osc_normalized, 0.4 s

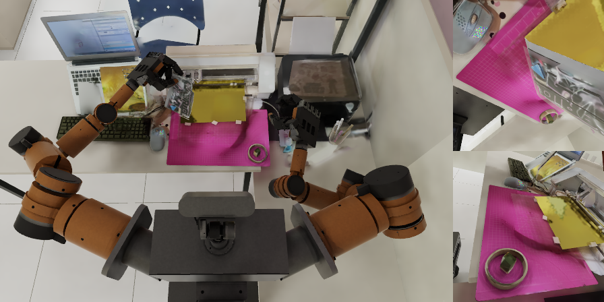R 456 -214 325, 41 78 -48, -75 59 30, 64, tips -94 -71 152, -113 -137 154, -89 -156 152, -37 -91 43, -19 -109 34. L 592 176 349, -28 -72 -64, 96 -16 -24, 0, tips -101 89 132, -88 100 134, -43 77 102, -37 90 43, -18 109 35. Camera -223 -21 1391, 43 0 -90, -1 -100 -1

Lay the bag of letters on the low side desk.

[0.000, 0.000, 0.000, 0.000, 0.000, 0.000, 0.15, 0.000, 0.000, 0.000, 0.000, 0.000, 0.000, 0.000, 0.000, 0.000, 0.000, 0.000, 0.000, 0.000, 0.000, 0.000, -0.162, -0.639, -0.023, 0.013, 0.029, -0.046, 1.00, 0.000, 0.000, 0.000, 0.000, 0.000, 0.000, 0.000, 0.000, 0.000, 0.000, 0.000, 0.000, 0.000, 0.000, 0.000]
